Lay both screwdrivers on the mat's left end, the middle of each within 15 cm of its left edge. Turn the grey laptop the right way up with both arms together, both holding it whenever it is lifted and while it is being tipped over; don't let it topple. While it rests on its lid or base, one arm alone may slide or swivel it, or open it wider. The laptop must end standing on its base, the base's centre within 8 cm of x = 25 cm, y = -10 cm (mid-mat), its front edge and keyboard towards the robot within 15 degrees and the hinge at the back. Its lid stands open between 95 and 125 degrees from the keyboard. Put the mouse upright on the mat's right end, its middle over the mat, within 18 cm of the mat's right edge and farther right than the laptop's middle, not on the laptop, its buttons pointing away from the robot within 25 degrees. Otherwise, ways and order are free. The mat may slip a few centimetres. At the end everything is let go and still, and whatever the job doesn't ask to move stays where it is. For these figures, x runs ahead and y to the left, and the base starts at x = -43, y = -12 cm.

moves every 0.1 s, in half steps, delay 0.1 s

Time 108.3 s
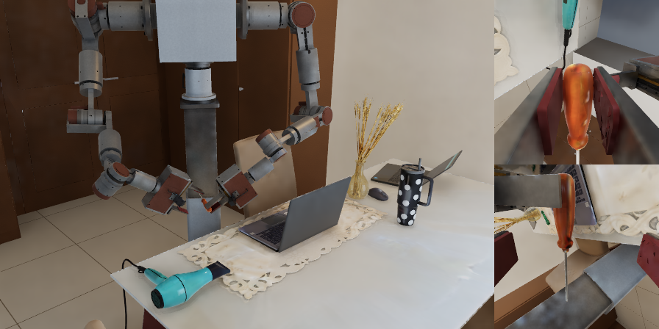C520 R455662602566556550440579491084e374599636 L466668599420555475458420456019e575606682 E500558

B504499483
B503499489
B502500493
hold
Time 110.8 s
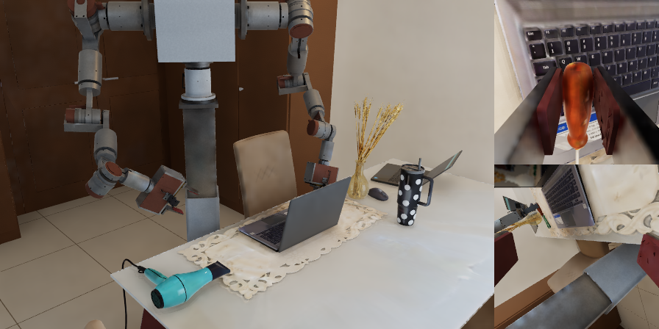C520 R452662601568556548439579493084e371599638 L574698676482594470422467447019e565585765 E500558

L504500504
hold
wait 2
L530508503504498496500e503508490
L605528514515490485500e501530464
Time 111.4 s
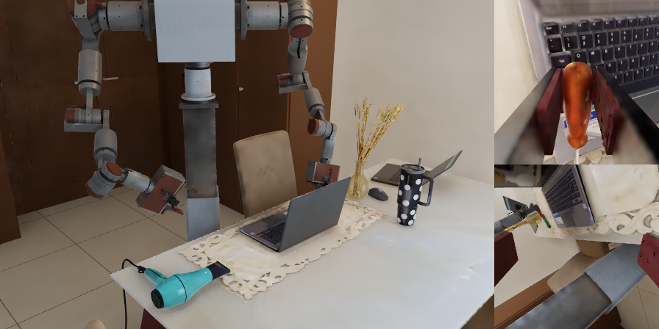C520 R452662601568556548439579493084e371599638 L576699678483594471421469446019e565585765 E500558

L676540531526480478500e500550434
L696536549532470481500e498562411
L669522558531462489500e497560403
L613512553524464496500e498548413
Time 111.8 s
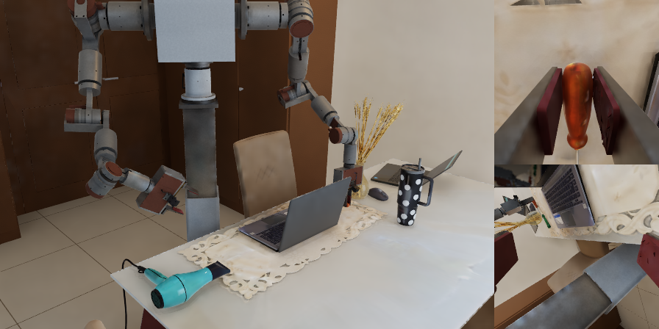C520 R452662601568556548439579493084e371599638 L612706687499599490430492429019e565594753 E500558

L555506531514476501500e498528442
L515502507506490503500e500512476
hold
hold
